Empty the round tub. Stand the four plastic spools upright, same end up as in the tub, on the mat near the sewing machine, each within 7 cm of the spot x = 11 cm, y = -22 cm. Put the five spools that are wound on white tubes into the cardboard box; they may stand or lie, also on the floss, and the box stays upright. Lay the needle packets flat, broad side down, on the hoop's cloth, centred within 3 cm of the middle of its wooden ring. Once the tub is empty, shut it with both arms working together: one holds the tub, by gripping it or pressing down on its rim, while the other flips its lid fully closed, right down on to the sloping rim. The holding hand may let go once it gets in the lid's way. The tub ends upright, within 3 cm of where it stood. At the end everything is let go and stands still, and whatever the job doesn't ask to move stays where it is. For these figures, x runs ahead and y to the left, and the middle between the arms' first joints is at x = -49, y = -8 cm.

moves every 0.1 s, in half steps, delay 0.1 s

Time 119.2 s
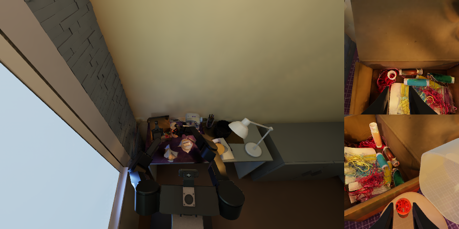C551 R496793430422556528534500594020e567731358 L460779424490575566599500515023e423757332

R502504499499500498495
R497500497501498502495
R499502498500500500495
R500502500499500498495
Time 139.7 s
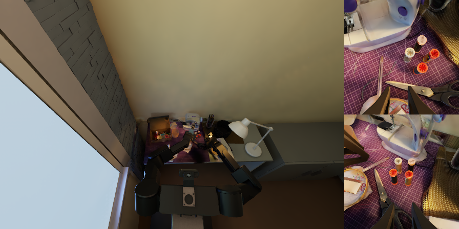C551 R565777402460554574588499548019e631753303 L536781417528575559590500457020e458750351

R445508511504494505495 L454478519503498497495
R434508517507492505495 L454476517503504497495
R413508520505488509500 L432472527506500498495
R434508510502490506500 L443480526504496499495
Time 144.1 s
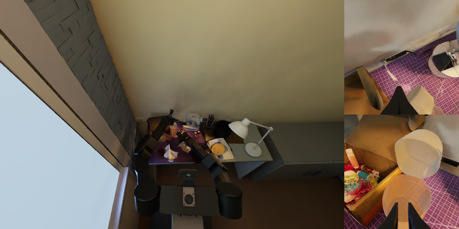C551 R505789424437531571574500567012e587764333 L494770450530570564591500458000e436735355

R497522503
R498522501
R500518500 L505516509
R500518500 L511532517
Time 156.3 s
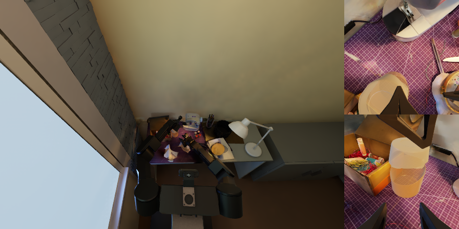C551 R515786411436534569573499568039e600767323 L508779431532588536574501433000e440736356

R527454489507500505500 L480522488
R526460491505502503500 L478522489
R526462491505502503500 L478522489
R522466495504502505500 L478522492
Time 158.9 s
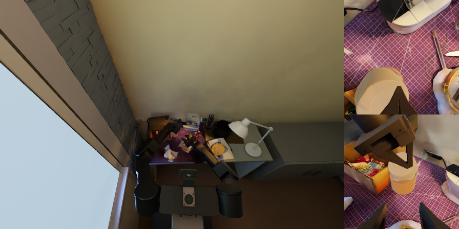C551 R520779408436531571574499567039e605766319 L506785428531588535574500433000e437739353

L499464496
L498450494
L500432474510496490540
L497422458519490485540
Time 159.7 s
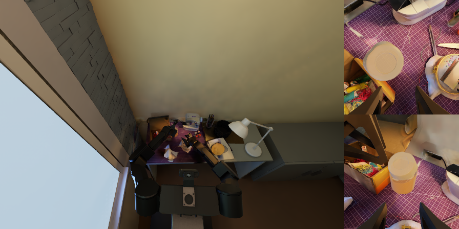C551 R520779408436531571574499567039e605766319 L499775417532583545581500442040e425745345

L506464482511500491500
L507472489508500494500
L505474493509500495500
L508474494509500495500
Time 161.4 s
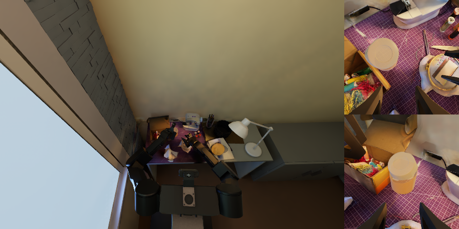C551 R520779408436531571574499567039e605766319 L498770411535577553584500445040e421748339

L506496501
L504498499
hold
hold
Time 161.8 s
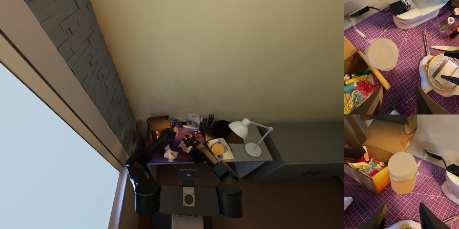C551 R520779408436531571574499567039e605766319 L498770411535577553584500445040e421748339

hold
hold
hold
hold
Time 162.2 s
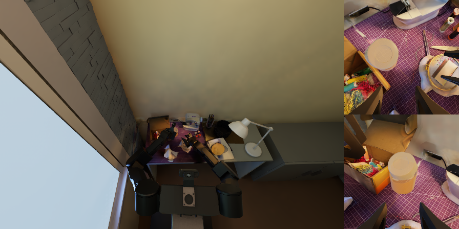C551 R520779408436531571574499567039e605766319 L498770411535577553584500445040e421748339

hold
hold
hold
hold
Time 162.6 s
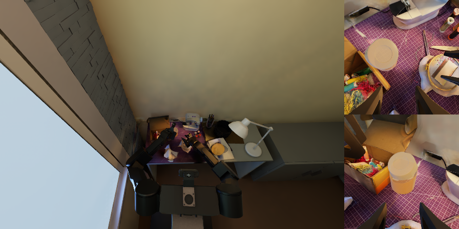C551 R520779408436531571574499567039e605766319 L498770411535577553584500445040e421748339

done
